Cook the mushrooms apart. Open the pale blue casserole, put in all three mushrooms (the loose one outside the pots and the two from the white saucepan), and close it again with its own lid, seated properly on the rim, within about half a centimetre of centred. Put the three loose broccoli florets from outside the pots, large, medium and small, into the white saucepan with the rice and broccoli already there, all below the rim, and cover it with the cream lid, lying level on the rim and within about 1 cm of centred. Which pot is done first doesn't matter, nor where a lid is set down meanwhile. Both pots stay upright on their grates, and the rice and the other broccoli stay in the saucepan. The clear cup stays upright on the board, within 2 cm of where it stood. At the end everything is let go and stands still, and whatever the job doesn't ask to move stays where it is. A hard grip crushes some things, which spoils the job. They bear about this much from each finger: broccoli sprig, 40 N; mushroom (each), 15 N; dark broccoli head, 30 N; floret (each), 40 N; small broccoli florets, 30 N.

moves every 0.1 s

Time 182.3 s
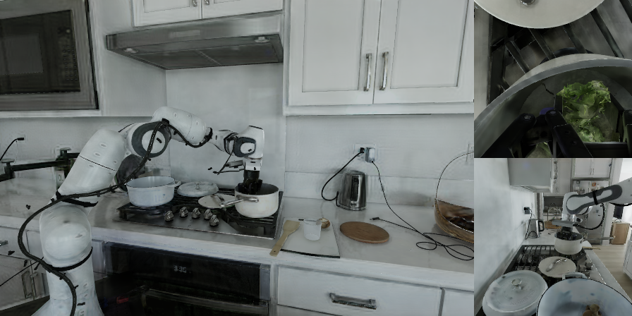C509 R515598528490599511573500568044e426516448

R501504499
R502501500
R503499501
R503499501
R502499501
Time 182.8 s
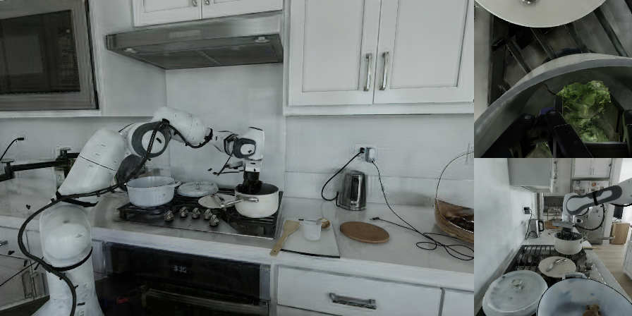C509 R514598528490599511574500568044e426516448

R502499502
R502499502
R502499502
R502499502
R502500501
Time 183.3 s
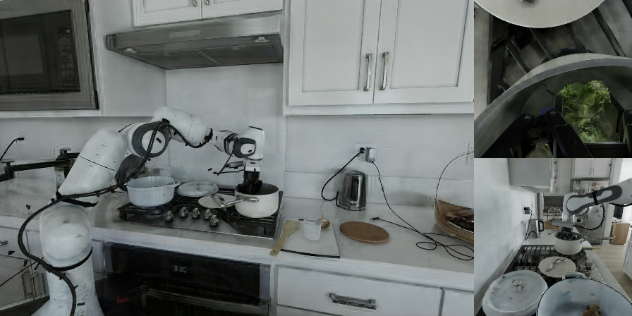C509 R515598528490599511574500568044e426516448

hold
hold
hold
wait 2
R500501500499500500514
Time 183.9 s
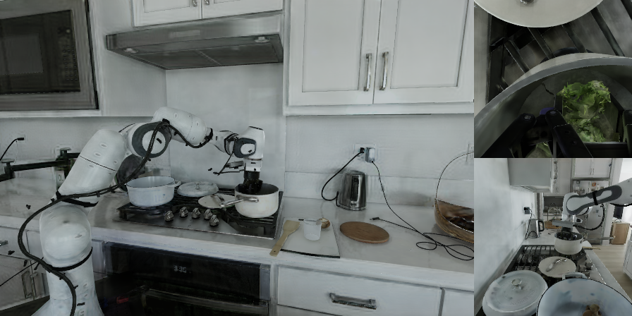C509 R515598528490599511574500568044e426516448

R500501500499500500514
R500500500499500500514
R499500499499500500508
R499499499
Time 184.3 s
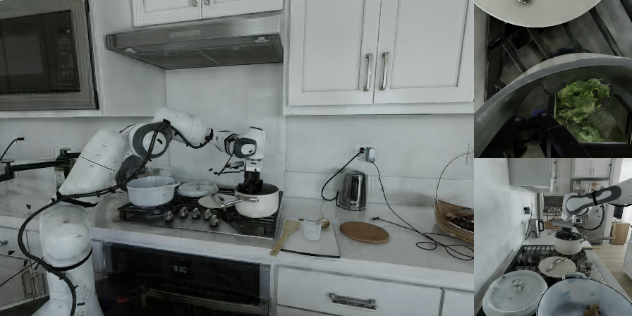C509 R515598528490599511574500568058e427516448

R498500499
R499500499
hold
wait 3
R500482500
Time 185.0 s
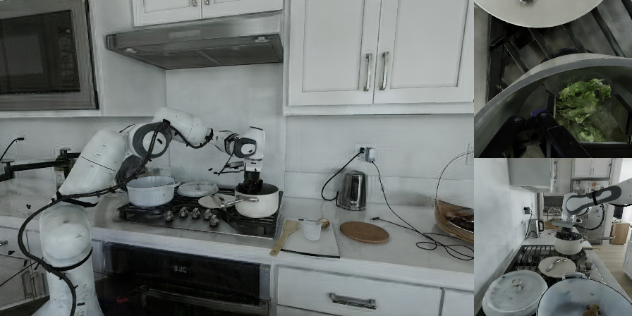C509 R515598528490599511573500568059e427516448

R500465500
R501450500
R501442499
R501440498
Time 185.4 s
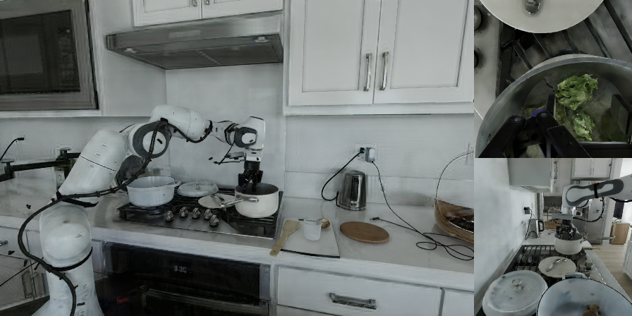C509 R515585529489599511573501569059e427516448

R501440497
R501458497
R503477497
R504493497
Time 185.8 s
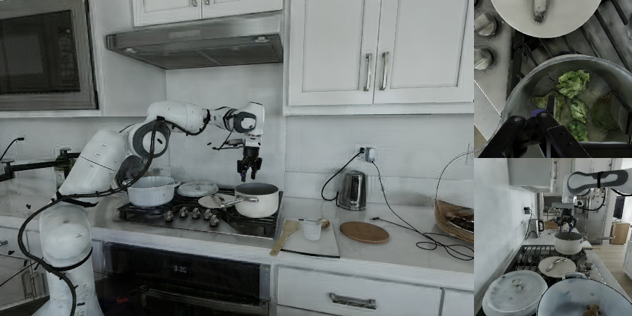C509 R514572529489599511573500569059e427516448

R504501497
R505503497
R505502497
R504501498
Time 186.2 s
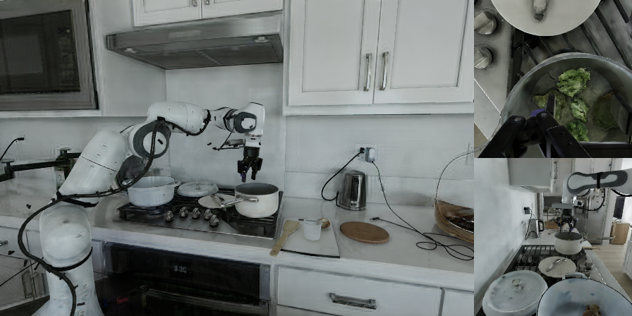C509 R515572529490599510573501568059e427517448

R503499499
hold
hold
hold
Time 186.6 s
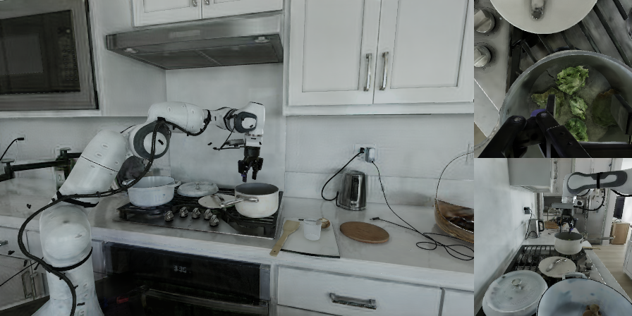C509 R515572529490599510574500568059e427517449

hold
hold
hold
R508501494500493496521
R517501489500486493521
